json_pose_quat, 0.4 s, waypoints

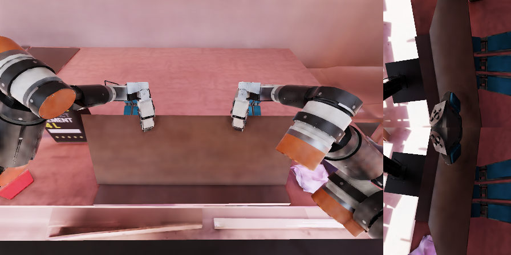R 520 -156 221, -45 9 -89, -80 40 45, 14, tips -98 -70 133, -87 -93 123, -63 -111 120, -38 -126 116. L 520 142 220, -45 -5 -89, 83 36 -44, 14, tips -99 71 132, -87 96 122, -61 110 119, -34 122 111. Base. Head 0 47. Camera 128 1 642, 68 -1 -73, -1 -100 1
{"right": {"position": [0.520, -0.156, 0.221], "rotation": [0.171, 0.521, -0.820, -0.163], "gripper": 0.014, "thumb": [-0.098, -0.070, 0.133], "index": [-0.087, -0.093, 0.123], "middle": [-0.063, -0.111, 0.120], "ring": [-0.038, -0.126, 0.116]}, "left": {"position": [0.520, 0.142, 0.220], "rotation": [0.177, -0.546, -0.805, 0.151], "gripper": 0.014, "thumb": [-0.099, 0.071, 0.132], "index": [-0.087, 0.096, 0.122], "middle": [-0.061, 0.110, 0.119], "ring": [-0.034, 0.122, 0.111]}, "base": [0.000, 0.000, 0.000], "head": [0.000, 0.820]}

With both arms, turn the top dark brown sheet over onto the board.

{"right": {"position": [0.540, -0.156, 0.211], "rotation": [0.164, 0.523, -0.821, -0.160], "gripper": 0.015, "index": [-0.088, -0.094, 0.123], "middle": [-0.063, -0.110, 0.120], "ring": [-0.037, -0.126, 0.116]}, "left": {"position": [0.540, 0.141, 0.209], "rotation": [0.168, -0.549, -0.806, 0.144], "gripper": 0.015, "middle": [-0.060, 0.110, 0.119], "ring": [-0.033, 0.122, 0.111]}, "head": [0.000, 0.817]}
